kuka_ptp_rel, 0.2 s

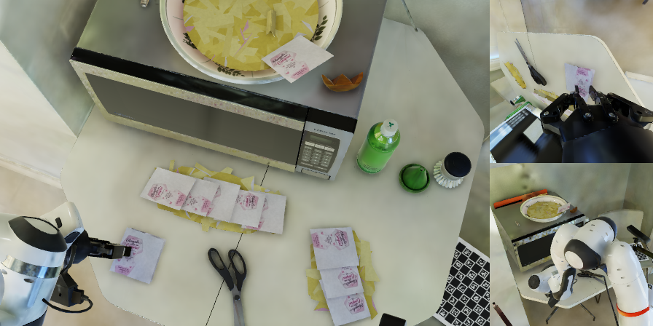R joints 33 27 -7 -133 -65 146 77, 472 139 41, 28 -46 -84, -7 86 -50, 32. Camera 372 -212 1218, 31 14 -94, 38 -92 -2

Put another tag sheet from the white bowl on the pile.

PTP_REL {A1 0.11, A2 1.39, A3 0.27, A4 0.82, A5 -0.05, A6 0.19, A7 0.57}
GRIP(35.9)
